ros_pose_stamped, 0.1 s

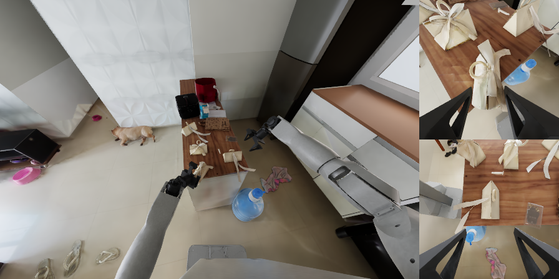R 684 -198 138, -9 57 -82, 99 17 0, 89. L 506 149 55, 62 -38 -68, -51 -86 1, 62. Base. Camera 158 58 787, 66 0 -75, 0 -100 0
right_pose: {position: {x: 0.6841, y: -0.1981, z: 0.1380}, orientation: {x: -0.616, y: -0.728, z: -0.196, w: 0.229}}
right_gripper: {position: 0.0891}
left_pose: {position: {x: 0.5061, y: 0.1493, z: 0.0548}, orientation: {x: 0.884, y: -0.242, z: 0.383, w: 0.112}}
left_gripper: {position: 0.0616}
base: {forward: 0.0000, left: 0.0000, turn_left: 0.000}

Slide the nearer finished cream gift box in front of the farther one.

right_pose: {position: {x: 0.6841, y: -0.1982, z: 0.1379}, orientation: {x: -0.616, y: -0.728, z: -0.197, w: 0.229}}
right_gripper: {position: 0.0899}
left_pose: {position: {x: 0.5068, y: 0.1474, z: 0.0507}, orientation: {x: 0.885, y: -0.243, z: 0.382, w: 0.112}}
left_gripper: {position: 0.0589}
base: {forward: -0.0003, left: 0.0000, turn_left: 0.000}
